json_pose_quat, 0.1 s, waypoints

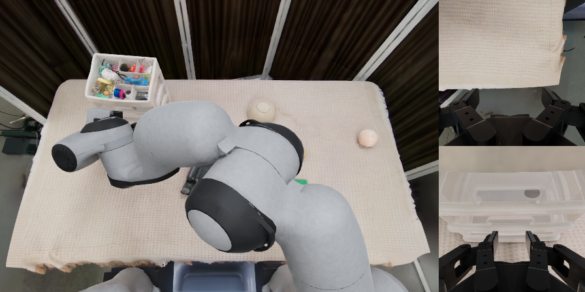R 533 288 95, 64 -8 -76, -14 -99 -1, 38. L 285 562 287, -2 2 -100, -100 1 2, 85. Camera 144 -36 845, 37 0 -93, -2 -100 -1
{"right": {"position": [0.533, 0.288, 0.095], "rotation": [0.019, 0.937, -0.066, 0.343], "gripper": 0.038}, "left": {"position": [0.285, 0.562, 0.287], "rotation": [0.000, 0.702, -0.712, -0.015], "gripper": 0.085}}

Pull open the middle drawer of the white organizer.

{"right": {"position": [0.539, 0.289, 0.094], "rotation": [0.022, 0.938, -0.067, 0.338]}, "left": {"position": [0.285, 0.561, 0.286], "rotation": [0.001, 0.701, -0.713, -0.012]}}
